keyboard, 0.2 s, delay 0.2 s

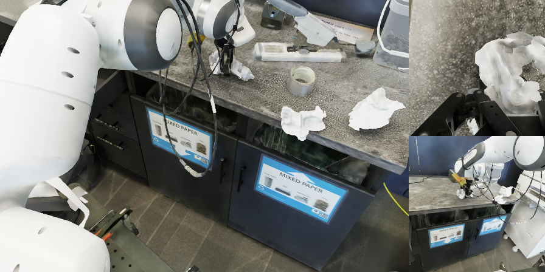R 78 701 880, 7 99 16, 23 -17 96, 44. Camera 726, 0 76 65, 100 0 0

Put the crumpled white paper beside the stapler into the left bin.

> a3 r30 s8 x40
